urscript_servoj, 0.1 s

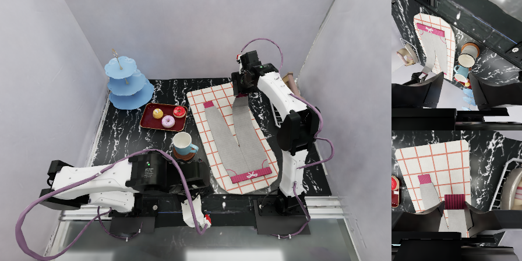R joints 17 122 116 -50 4 6, 497 -169 160, 56 8 -82, 16 -99 1, 53. L joints -86 72 80 -76 -4 72, 55 54 238, 10 -39 -92, -35 85 -39, 69. Camera -124 33 850, 51 2 -86, 0 -100 -3
servoj([0.3018, 2.1275, 2.0217, -0.8772, 0.0776, 0.1028]) # right
rq_move(106) # right
servoj([-1.5053, 1.2489, 1.3970, -1.3219, -0.0612, 1.2611]) # left
rq_move(60) # left

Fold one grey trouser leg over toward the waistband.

servoj([0.3245, 1.9471, 1.8813, -0.8255, 0.0782, 0.0994]) # right
rq_move(137) # right
rq_move(58) # left
